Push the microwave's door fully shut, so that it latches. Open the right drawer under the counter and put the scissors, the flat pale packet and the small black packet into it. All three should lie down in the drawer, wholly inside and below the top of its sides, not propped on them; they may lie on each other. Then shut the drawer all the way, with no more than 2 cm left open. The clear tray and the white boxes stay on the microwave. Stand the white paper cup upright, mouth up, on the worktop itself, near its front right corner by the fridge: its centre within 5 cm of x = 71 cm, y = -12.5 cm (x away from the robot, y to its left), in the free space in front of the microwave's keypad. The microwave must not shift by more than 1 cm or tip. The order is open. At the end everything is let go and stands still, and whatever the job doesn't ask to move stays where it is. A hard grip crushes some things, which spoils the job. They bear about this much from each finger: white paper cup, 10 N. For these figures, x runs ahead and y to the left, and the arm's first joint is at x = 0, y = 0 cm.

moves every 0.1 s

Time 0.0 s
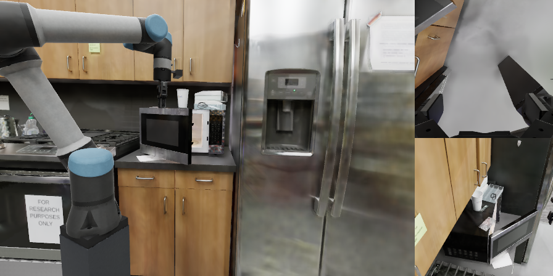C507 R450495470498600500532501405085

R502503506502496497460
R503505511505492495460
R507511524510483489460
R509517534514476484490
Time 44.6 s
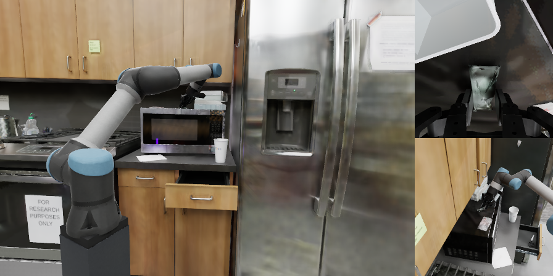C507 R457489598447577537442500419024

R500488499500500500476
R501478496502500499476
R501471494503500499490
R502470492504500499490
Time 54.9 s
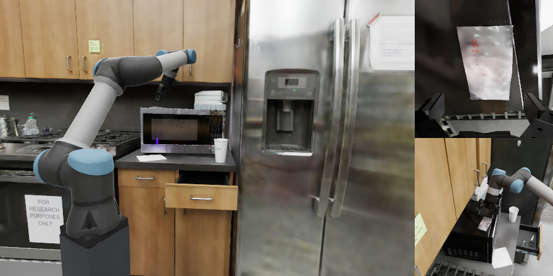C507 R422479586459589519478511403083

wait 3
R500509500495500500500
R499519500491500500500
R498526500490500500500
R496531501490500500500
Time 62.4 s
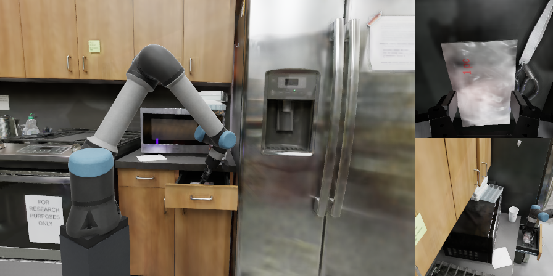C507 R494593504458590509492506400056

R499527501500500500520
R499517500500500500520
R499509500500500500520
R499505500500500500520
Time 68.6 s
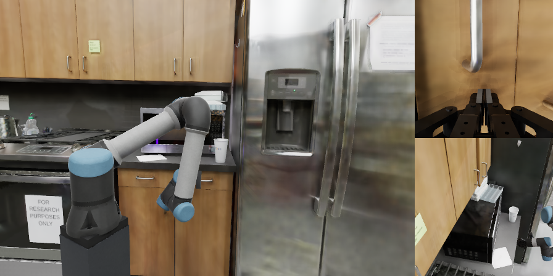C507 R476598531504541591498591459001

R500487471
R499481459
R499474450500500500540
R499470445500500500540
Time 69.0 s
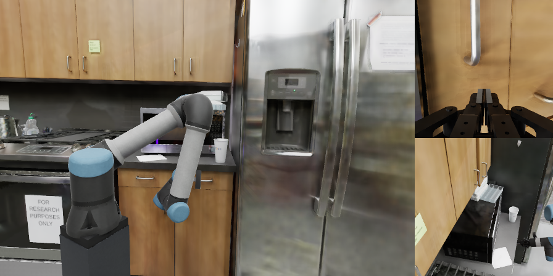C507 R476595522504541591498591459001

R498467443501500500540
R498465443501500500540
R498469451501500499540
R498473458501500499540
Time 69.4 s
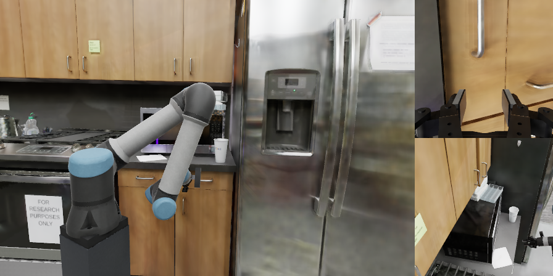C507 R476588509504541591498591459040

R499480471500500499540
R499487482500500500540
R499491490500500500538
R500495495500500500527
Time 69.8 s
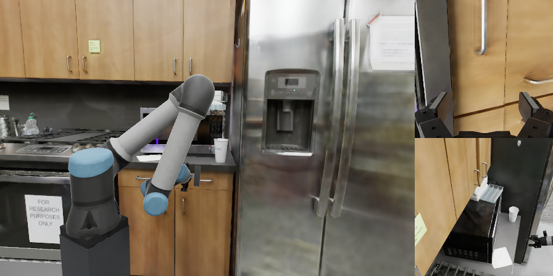C507 R475585504504541591498591459077

R500496497500500500512
R500497498500501500505
R500498498
R500498499
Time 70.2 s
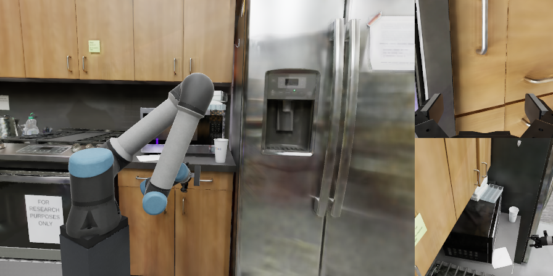C507 R475584504504541591498591459085

hold
hold
hold
hold
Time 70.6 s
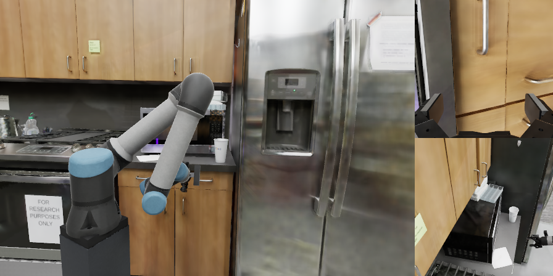C507 R475584503505541591498591459085

hold
hold
hold
hold
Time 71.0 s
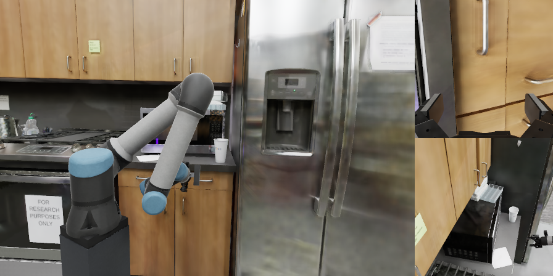C507 R475584503505541591498591459085

hold
hold
hold
hold
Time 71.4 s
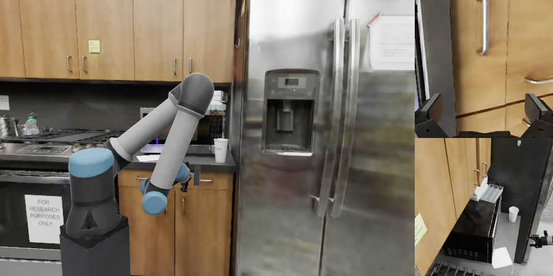C507 R475584503505541591498591459085

hold
hold
hold
hold
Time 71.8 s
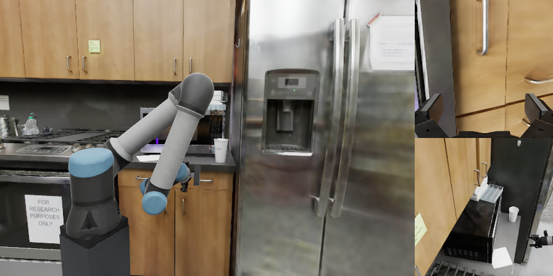C507 R475584504505541591498591459085

done
